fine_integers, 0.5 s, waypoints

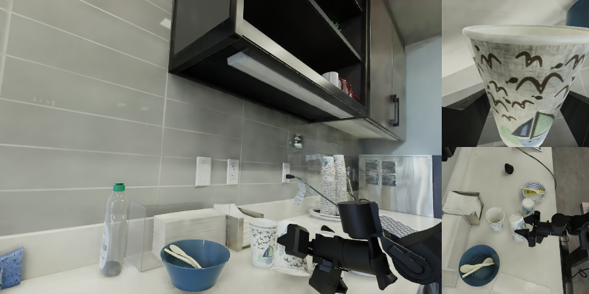R 444 50 101, 97 -12 -20, 19 91 36, 67. Camera 151 564 295, 75 -66 8, -66 -75 6
44400,4981,10060,4399,17195,1839,6652

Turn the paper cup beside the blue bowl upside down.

46227,5229,7660,1519,17851,-1180,6611
